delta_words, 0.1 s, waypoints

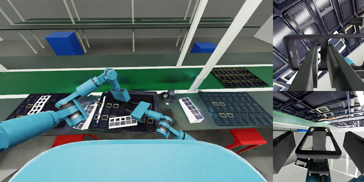R -48 625 388, -77 37 52, -57 -1 -82, 67. L -85 636 414, 31 92 -23, 77 -38 -51, 11. Base. Head 0 48. Camera 770, 0 75 66, 100 0 0

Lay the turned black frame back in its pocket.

R right 10 up 9 near 6 tipaway 0 open 1 L left 7 up 8 away 5 tipaway 0 close 5 B500500499 E500498
